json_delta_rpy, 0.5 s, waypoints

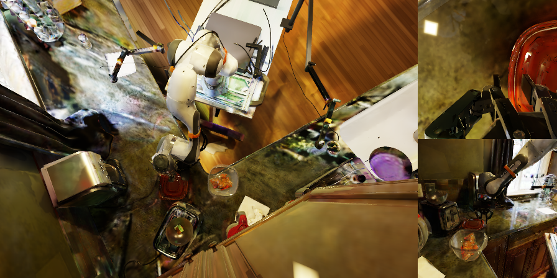R 580 -20 32, -1 2 -100, 95 31 0, 30. Camera 650 207 1396, -21 -8 -97, -34 94 0

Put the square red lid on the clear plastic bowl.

{"arm": {"position": {"x": 2.6, "y": -2.7, "z": -15.5}, "rotation": {"roll": -1.3, "pitch": -0.3, "yaw": 1.2}, "grip": 0.35}}
